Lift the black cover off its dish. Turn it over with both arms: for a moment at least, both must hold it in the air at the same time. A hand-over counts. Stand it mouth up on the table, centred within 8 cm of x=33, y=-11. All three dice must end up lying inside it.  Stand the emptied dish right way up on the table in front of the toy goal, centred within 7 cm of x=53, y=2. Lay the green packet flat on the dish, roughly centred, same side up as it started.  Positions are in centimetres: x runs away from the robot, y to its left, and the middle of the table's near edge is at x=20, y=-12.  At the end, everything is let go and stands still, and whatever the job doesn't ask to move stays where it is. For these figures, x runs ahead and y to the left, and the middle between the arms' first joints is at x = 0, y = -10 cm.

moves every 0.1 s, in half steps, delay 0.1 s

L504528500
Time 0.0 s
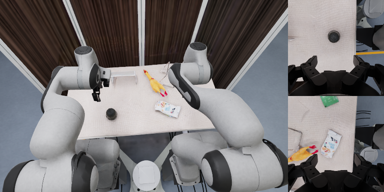C559 R553707383500600499508499400085e563623265 L431707375498600498502498400085e437623258

L506558502
L511602507502496498500
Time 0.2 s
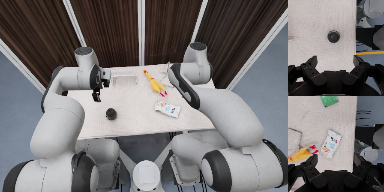C559 R553707383500600499508499400085e563623265 L431712375498600498502498400085e437622259

L513622509
L515628507
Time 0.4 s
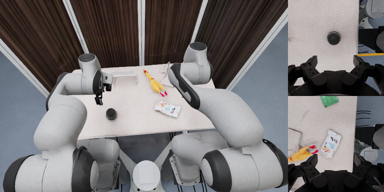C559 R553707383500600499508499400085e563623265 L432721376499600499503499400085e437621263

L515626507502496498500
L513610511
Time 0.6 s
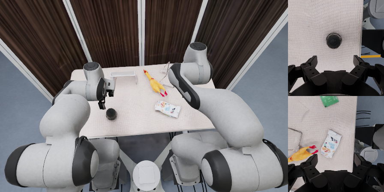C559 R553707383500600499508499400085e563623265 L434737376499600499505499400085e436618272

L511598509
L509566507502498498500
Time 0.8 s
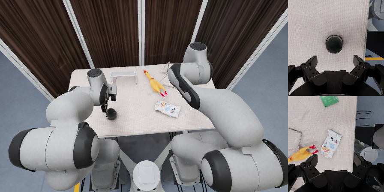C559 R553707383500600499508499400085e563623265 L434746376500600499505499400085e436616279

L508544505
L502516502
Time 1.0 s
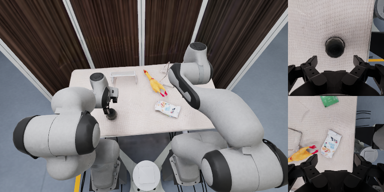C559 R553707383500600499508499400085e563623265 L435753377500600500506500400085e436615287

L502506502
hold
